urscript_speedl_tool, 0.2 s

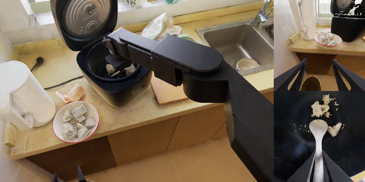R -56 619 522, 3 100 6, 76 -7 65, 16. L -227 683 138, -33 24 91, 94 0 34, 70. Camera 773, 0 83 56, 100 0 0

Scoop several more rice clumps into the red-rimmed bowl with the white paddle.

speedl(in_tool([0.011, -0.002, 0.037, 0.10, 0.15, 0.10]), a=5) # right
rq_move(255) # right
speedl(in_tool([0.000, 0.000, 0.000, 0.00, 0.00, 0.00]), a=5) # left
rq_move(75) # left
